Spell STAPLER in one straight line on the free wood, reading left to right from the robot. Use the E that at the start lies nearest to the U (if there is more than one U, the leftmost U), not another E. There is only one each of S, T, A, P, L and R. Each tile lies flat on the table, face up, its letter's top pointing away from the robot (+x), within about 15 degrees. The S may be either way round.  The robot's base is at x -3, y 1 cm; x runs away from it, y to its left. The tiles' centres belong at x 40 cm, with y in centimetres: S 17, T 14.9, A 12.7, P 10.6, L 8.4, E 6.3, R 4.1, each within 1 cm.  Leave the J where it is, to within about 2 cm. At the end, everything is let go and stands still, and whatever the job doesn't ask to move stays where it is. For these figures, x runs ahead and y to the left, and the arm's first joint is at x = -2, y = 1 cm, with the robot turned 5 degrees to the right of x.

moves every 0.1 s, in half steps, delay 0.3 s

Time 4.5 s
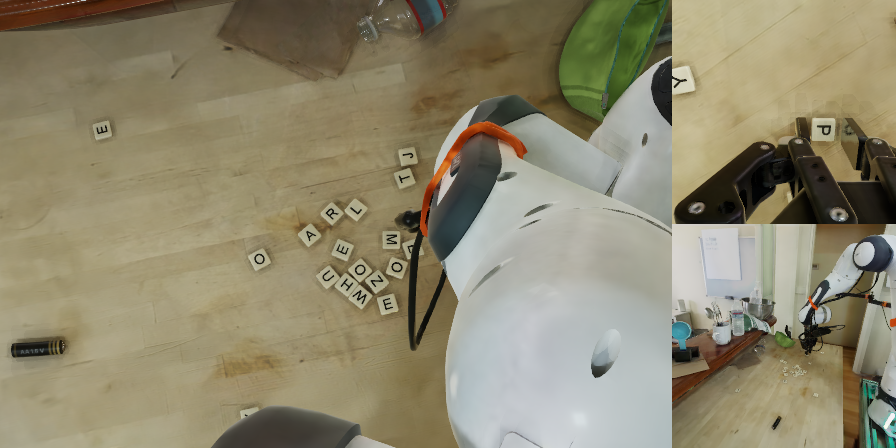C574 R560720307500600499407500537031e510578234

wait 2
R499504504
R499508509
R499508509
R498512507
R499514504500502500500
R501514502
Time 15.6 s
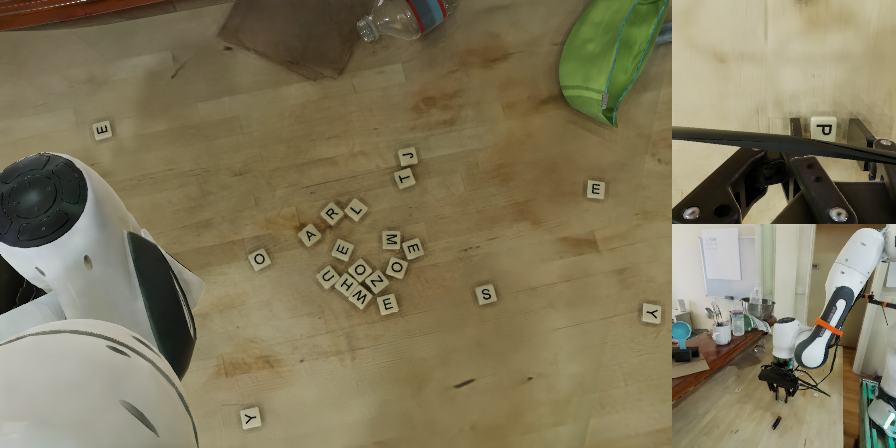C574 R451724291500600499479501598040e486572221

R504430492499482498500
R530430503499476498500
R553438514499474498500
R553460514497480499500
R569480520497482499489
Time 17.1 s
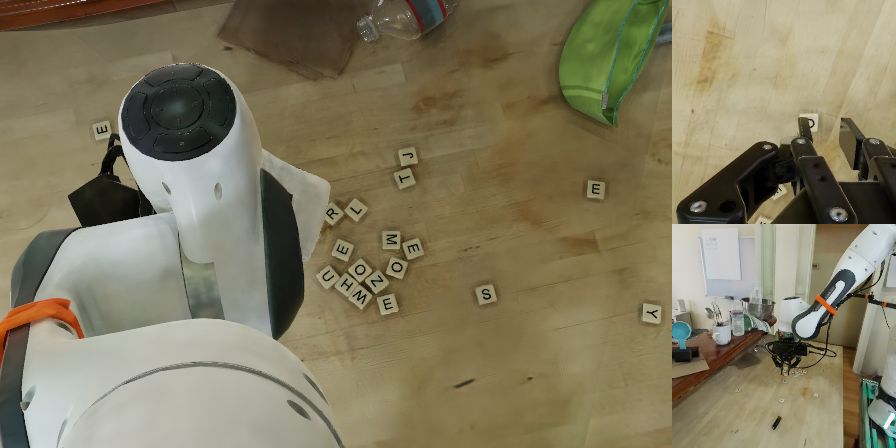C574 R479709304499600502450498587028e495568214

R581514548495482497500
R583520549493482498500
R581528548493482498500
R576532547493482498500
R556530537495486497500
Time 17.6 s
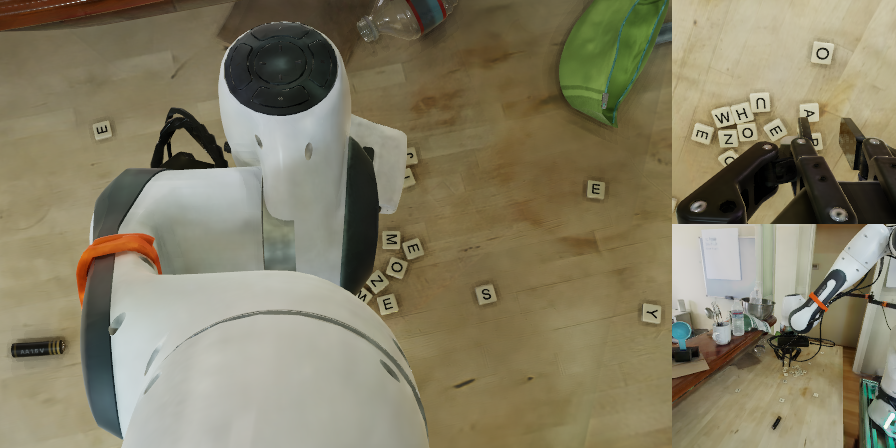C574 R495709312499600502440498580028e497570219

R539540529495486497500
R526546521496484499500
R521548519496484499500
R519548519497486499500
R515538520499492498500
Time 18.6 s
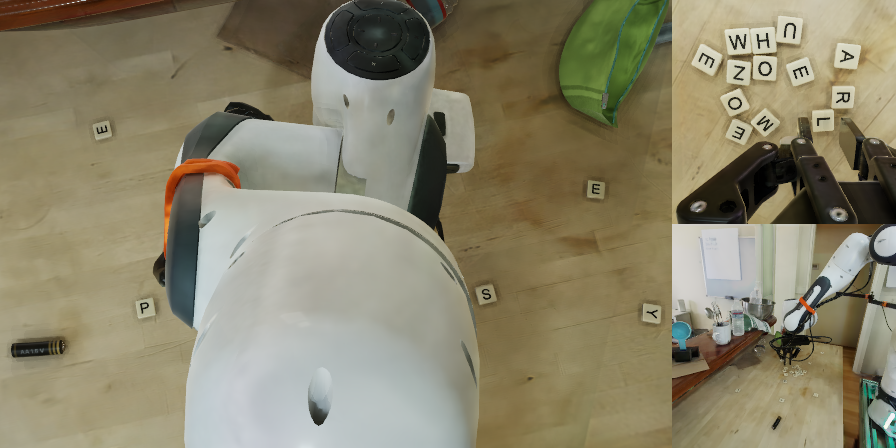C574 R506717316499600499428500569028e498574229

R502534514499494498500
R501528515
R501522516
R501518516
R503516516
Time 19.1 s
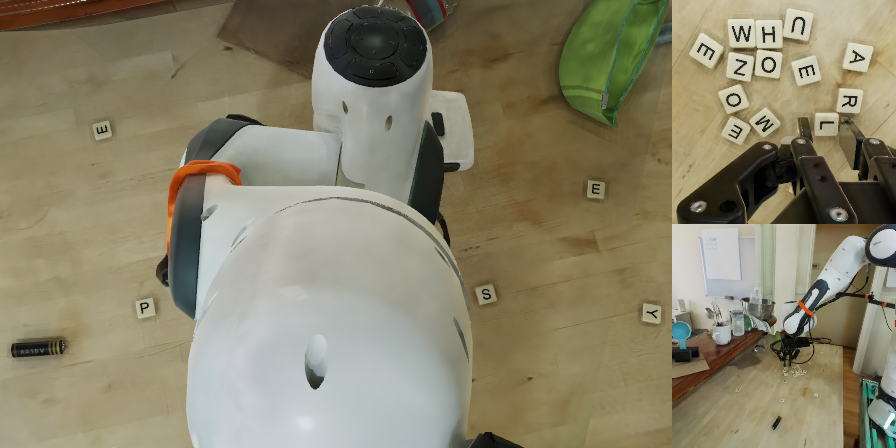C574 R506720316500600499424500566028e497575231

R502516514
R502516514
R502516512
R501512508
R500506506
hold
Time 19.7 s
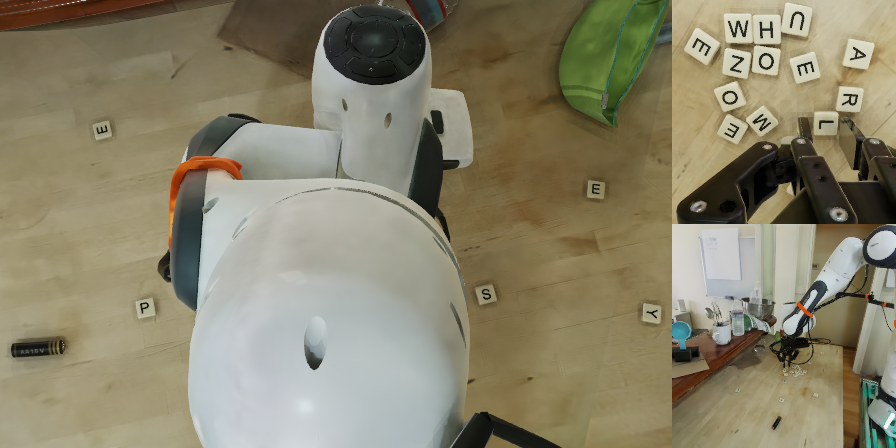C574 R506721318500600499424501565028e497576232

hold
R499496498
R501496496
R501496496
R501496496
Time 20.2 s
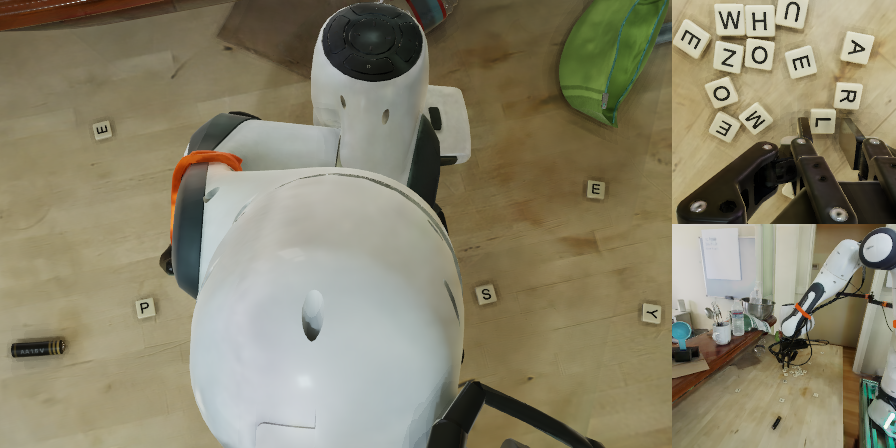C574 R506723319500600499424501565028e497577234

R501496496
R499496496
R499496496
R499496496
R499496496
R499498496
R498498494
R500498494
R500500494
R499500496
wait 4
R500504500
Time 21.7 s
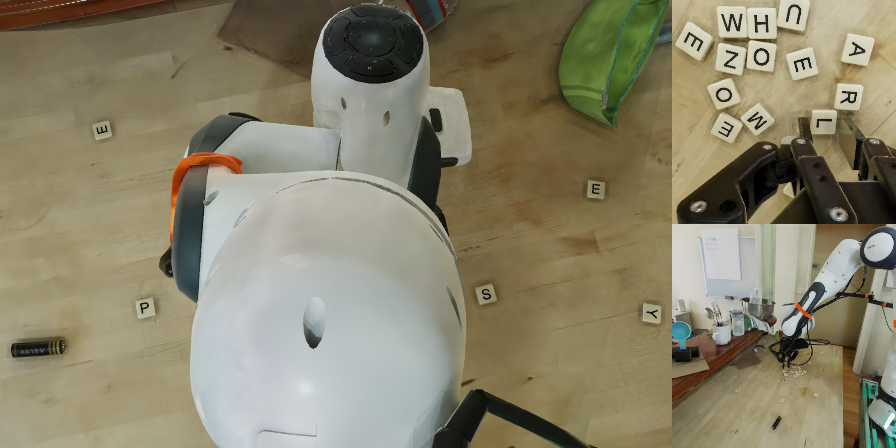C574 R506722318500600499424501565028e497577234

R500508500
R500510500
R500512500
R501512502
R501512504
R502512506
R502512508
R501510508
R501510508
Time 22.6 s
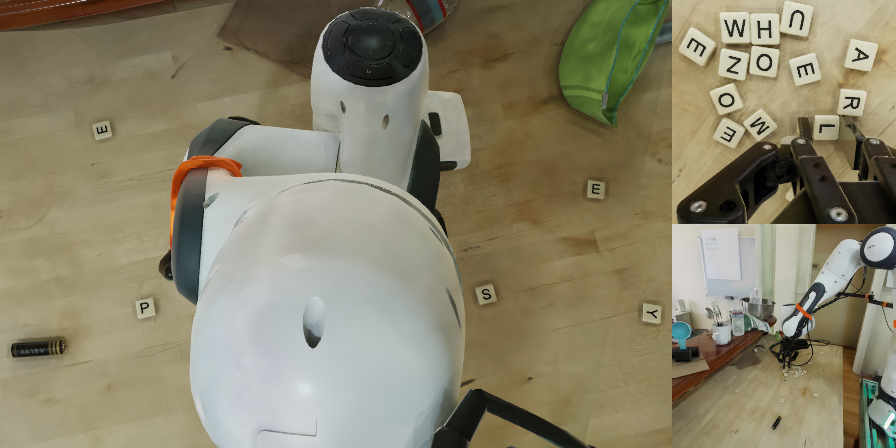C574 R506723317500600499424501565028e497577234

R501510508
R502510508
R502510506
R502508506
R502504506
R499502504
R499502504
R499502504
R501502502501500502472
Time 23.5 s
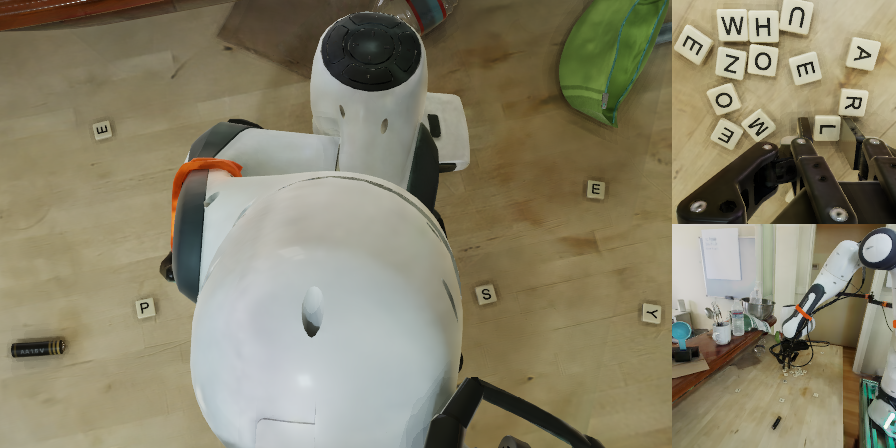C574 R506724318500600499424501565028e497577235

R500502500501500502472
R499502498500500500474
R499502498500500500483
R499502498500500500483
R499502498500500500483
hold
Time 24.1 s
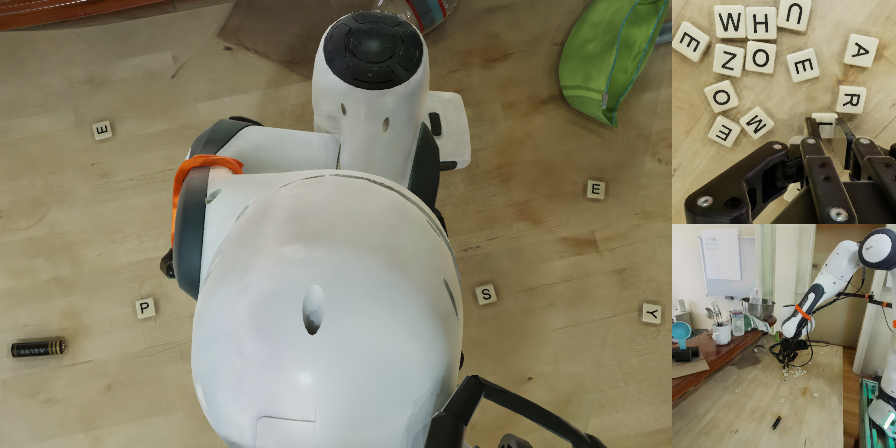C574 R506724318500600500424500565017e497577234

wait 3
R499486498
R499470498
R499446498500510500490
R499422498500518500490
R475412483500528500490
R453410465498532501490
R451426459497526499490
R438446444495522497490
R431462436495522497490
R423472432495524497490
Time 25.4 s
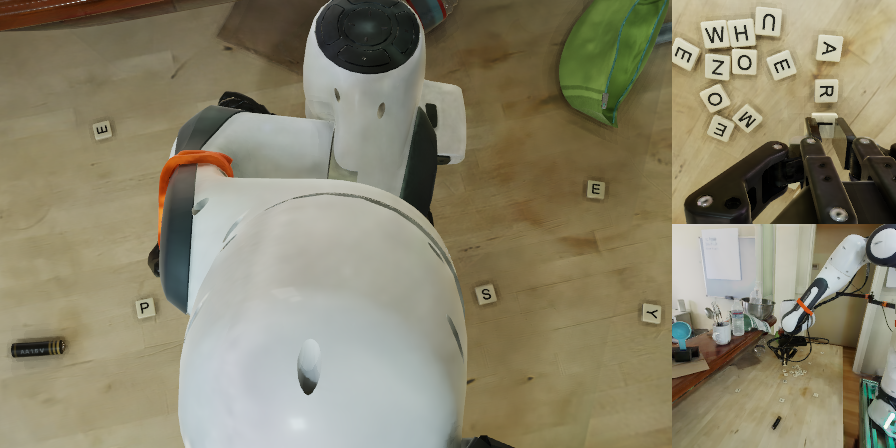C574 R501715318499600502433498574017e497574228

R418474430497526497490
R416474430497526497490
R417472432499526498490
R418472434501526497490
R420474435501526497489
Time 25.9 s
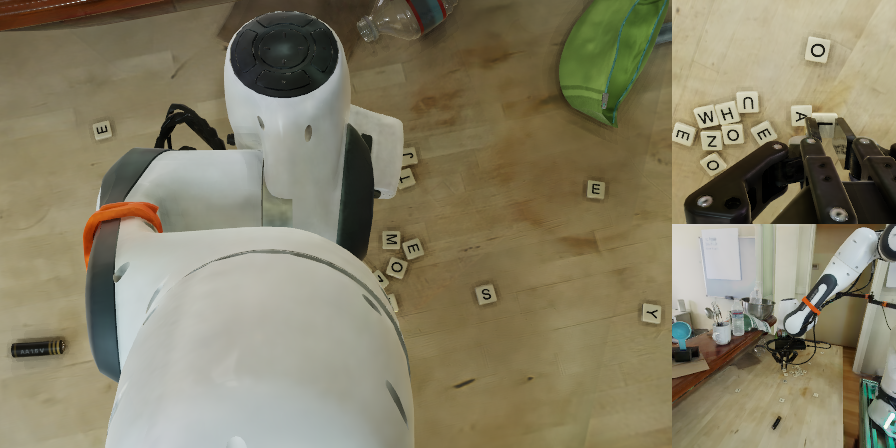C574 R487714311499600499442500581017e495571222

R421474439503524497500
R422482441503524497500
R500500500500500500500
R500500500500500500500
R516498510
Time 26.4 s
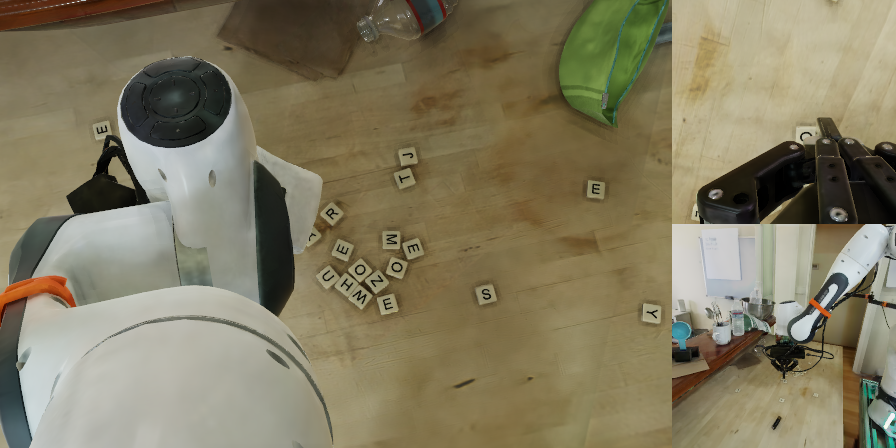C574 R469713300499600498453501588000e492570218

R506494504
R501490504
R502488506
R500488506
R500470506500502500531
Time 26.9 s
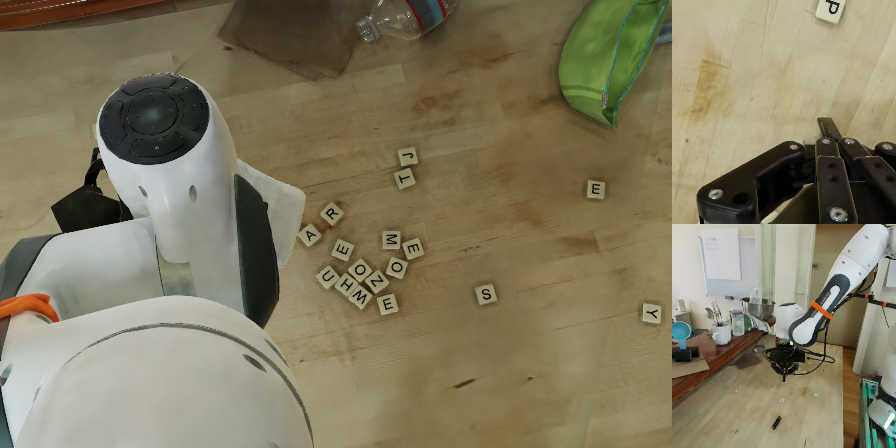C574 R470715300499600498452501588000e492570218

R501452504500502500531
R524456515500492500529
R547462523499484498520
R567482531499478498511
R576500532497478497500
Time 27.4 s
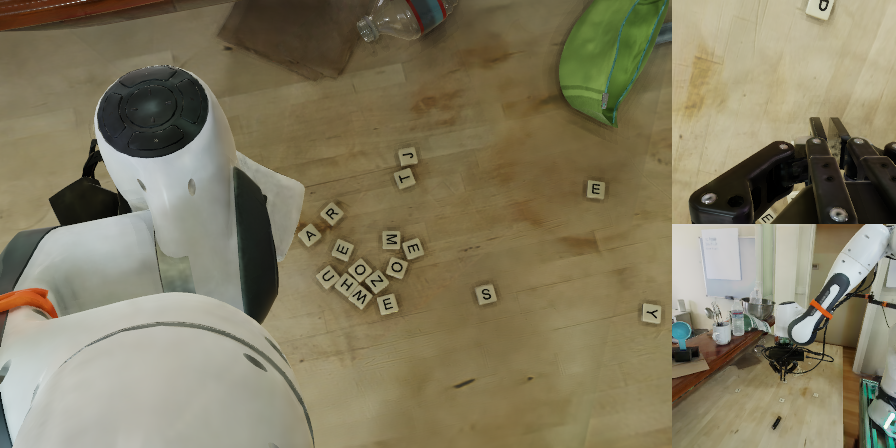C574 R470712303498600500452499588020e492570218

R568510528497480497500
R549526520497480497500
R530534514497480497500
R516536510497482497500
R509530510499486498500
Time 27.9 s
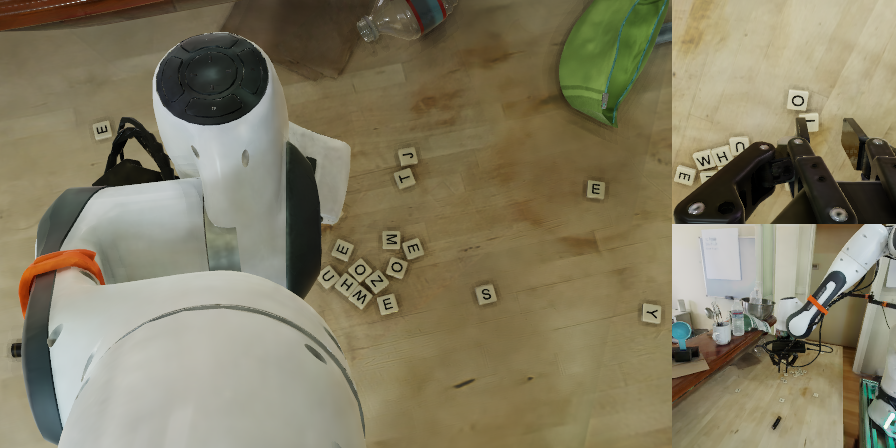C574 R481711309499600501442498581031e494570219

R507524508499490498500
R507520508
R506518506
R506518504
R506516504
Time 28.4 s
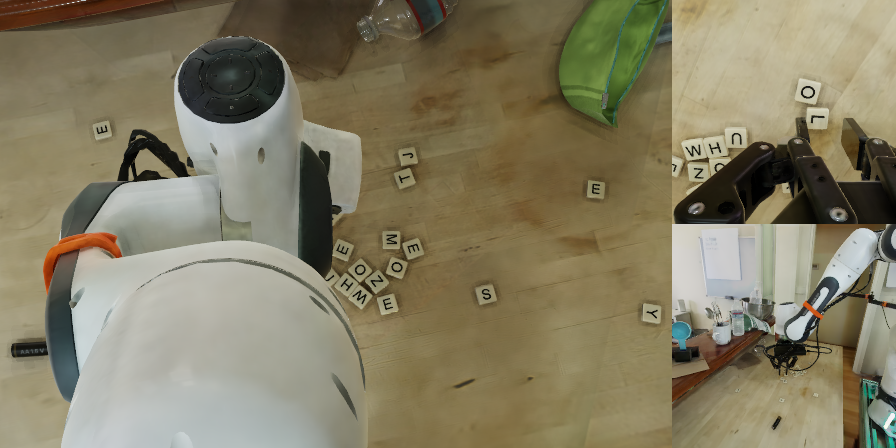C574 R483717309500600500435500576031e493572224

R506514504
R504508505
R504504505
R503500503
R503498503
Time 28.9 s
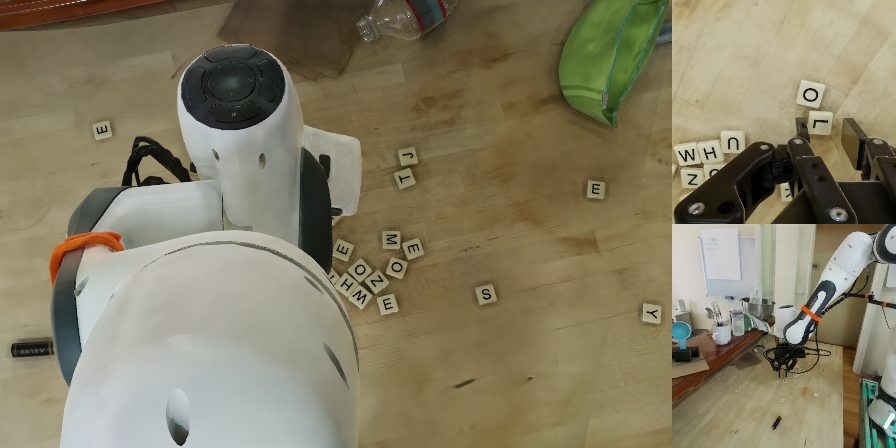C574 R483720310500600500435500576031e492573227

R503496503
R503498503
hold
hold
hold
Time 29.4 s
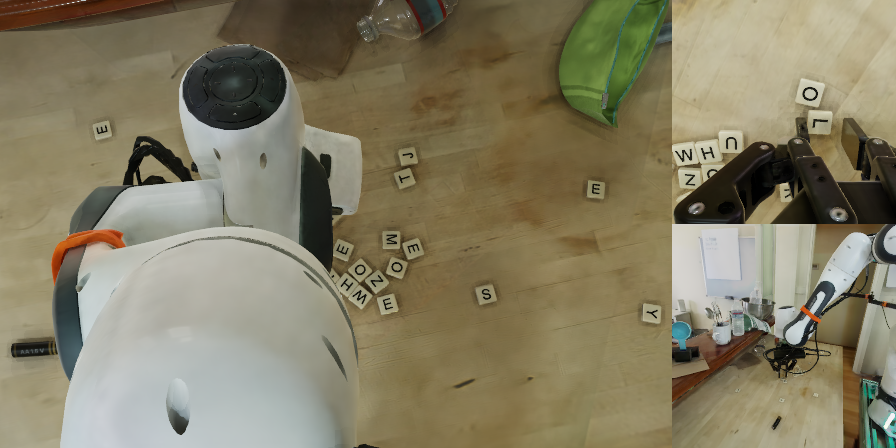C574 R483721310500600500435500576031e492573227

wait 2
R499506498500502500500
R499512498500504500500
R497516499500506500500
R497518499500506500500
R498516501500508500500
R498514501502510499500
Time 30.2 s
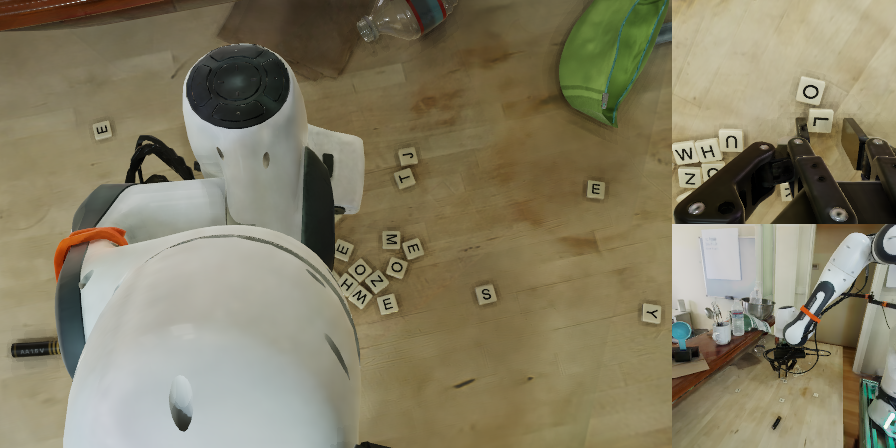C574 R483721310500600500435500576031e492574228

R496510501502510499500
R496508501502508499500
R496504501502508499500
R496502501502506499500
R496502499500506500500
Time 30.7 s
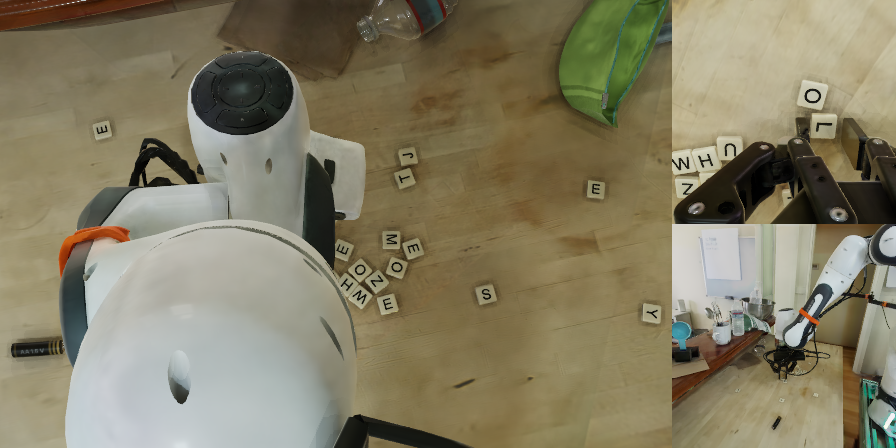C574 R483724310499600500436500577031e492575229

R497502499500506500500
hold
hold
hold
hold
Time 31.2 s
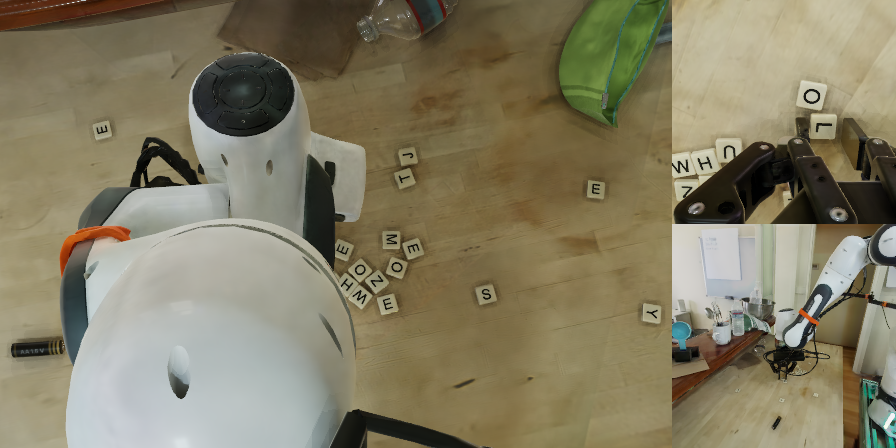C574 R483724310499600500438500579031e492575230

hold
hold
hold
R497498499499500498469
R499496496499500498469
R500500500500500500500
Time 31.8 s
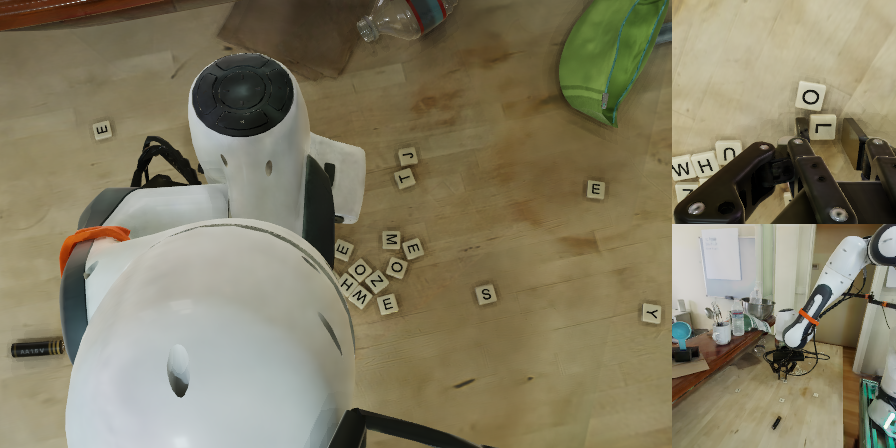C574 R483724310499600500439500579031e492575230

R500500500500500500510
R500500500500500500512
R502500499500500500512
R502500499500500500506
hold
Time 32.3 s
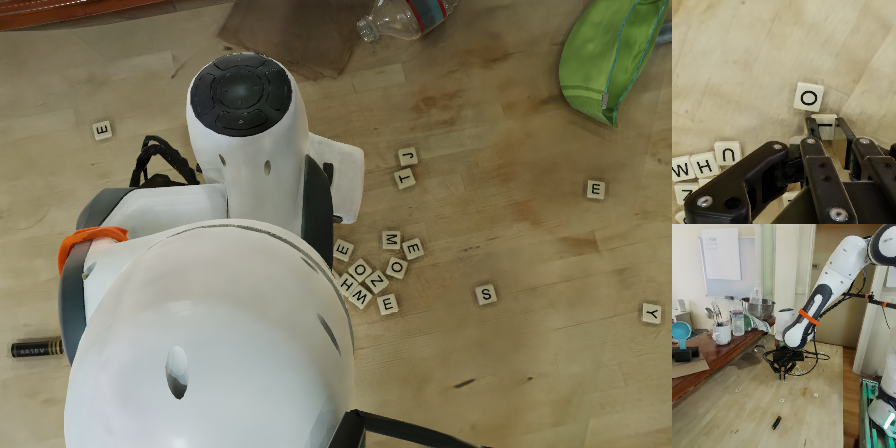C574 R483724310499600500439500579023e492575230

hold
R503498501500500500471
R502498499499500498471
R502498499499500498473
R502498499499500498482
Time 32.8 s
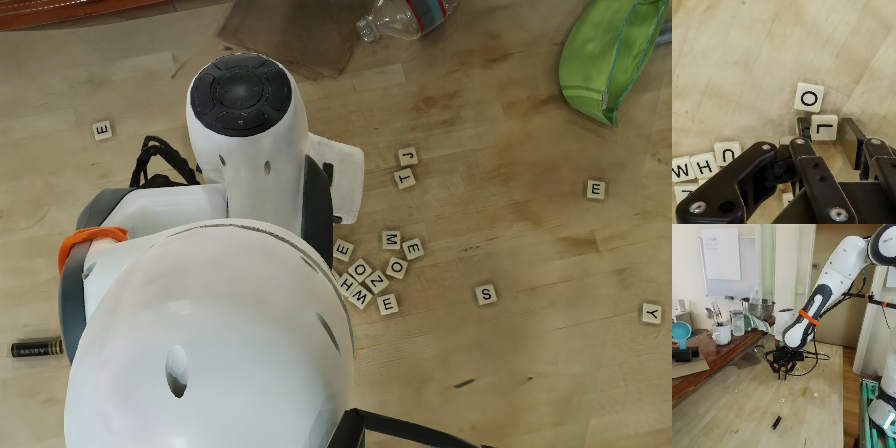C574 R483724310499600500439500579027e492575230

R502498499499500498483
R502498499499498498483
R502482499
R502466499
R502444499499508498490
R503422497497518499490
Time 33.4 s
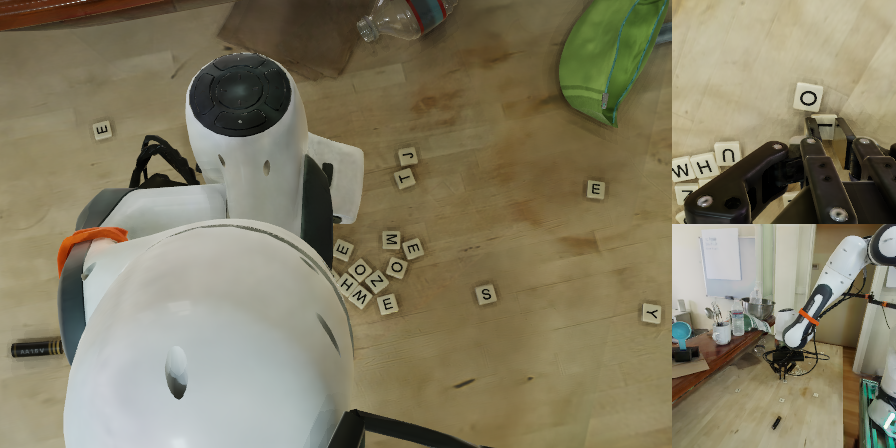C574 R483724310500600500439500579017e492574229

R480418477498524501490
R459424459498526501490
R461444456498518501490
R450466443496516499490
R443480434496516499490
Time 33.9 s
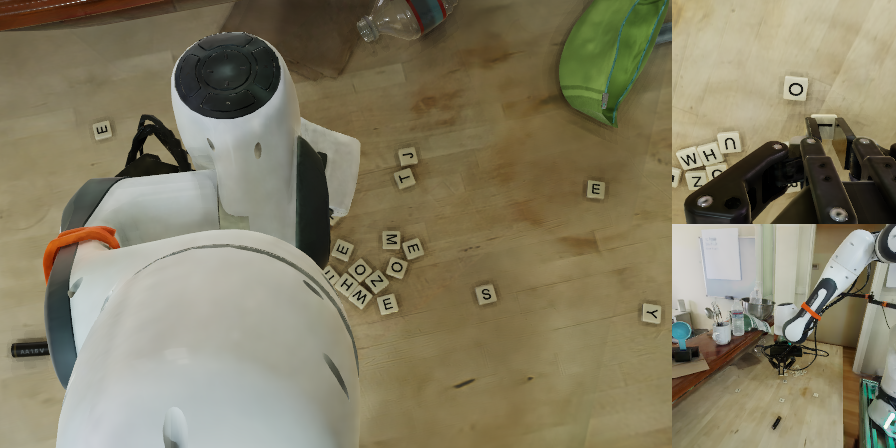C574 R479714311500600501448499586017e492572223

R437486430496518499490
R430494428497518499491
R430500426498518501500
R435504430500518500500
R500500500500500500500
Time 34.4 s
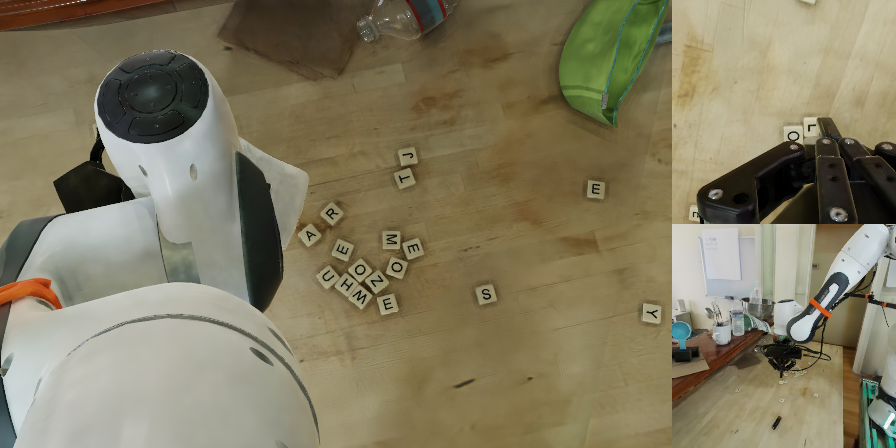C574 R469712303500600500457500590000e492570217

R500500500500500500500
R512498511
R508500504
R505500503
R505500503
